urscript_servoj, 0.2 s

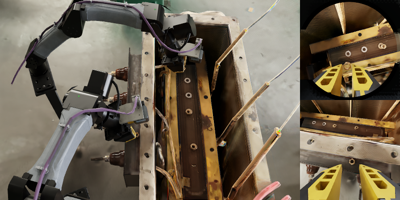R joints 53 75 66 -64 31 61, 229 -150 868, 56 -11 -82, -22 -97 -2, 34. L joints -28 135 129 -58 3 8, 490 39 801, 36 -25 -90, -60 -80 -1, 18. Camera 127 -543 1702, 19 47 -86, 93 -38 0
servoj([0.9167, 1.3042, 1.1557, -1.1180, 0.5347, 1.0619]) # right
rq_move(163) # right
servoj([-0.4879, 2.3582, 2.2454, -1.0118, 0.0552, 0.1396]) # left
rq_move(207) # left

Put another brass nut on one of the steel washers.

servoj([0.9178, 1.3019, 1.1223, -1.1141, 0.5581, 1.0573]) # right
rq_move(161) # right
servoj([-0.4817, 2.3842, 2.2028, -0.9220, 0.0811, 0.1656]) # left
rq_move(255) # left
